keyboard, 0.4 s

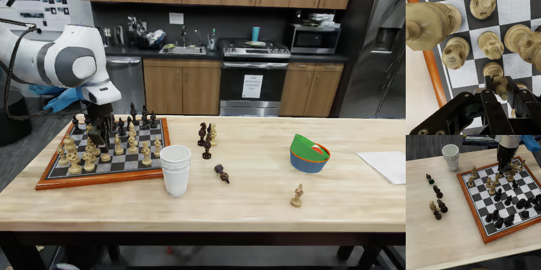R -285 417 643, 0 100 -1, -2 1 100, 21. Camera 481, 1 49 87, 100 -3 0

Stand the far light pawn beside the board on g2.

> x20
